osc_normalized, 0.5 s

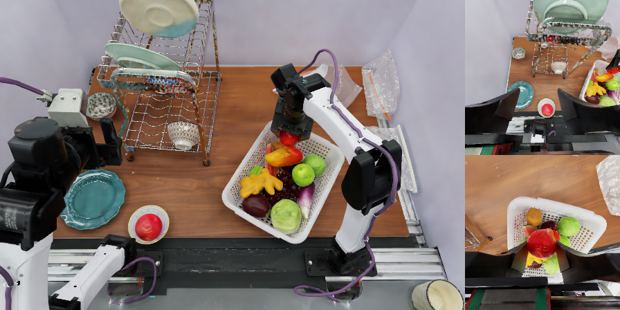R 345 -167 160, 30 -13 -94, -29 -96 4, 58. L 185 295 388, 91 0 -42, -1 -100 -1, 86. Camera -171 13 954, 49 -1 -87, 0 -100 1

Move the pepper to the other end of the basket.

[0.034, 0.000, -0.090, -0.002, 0.005, -0.005, 0.58, 0.000, 0.000, 0.000, 0.000, 0.000, 0.000, -1.00]
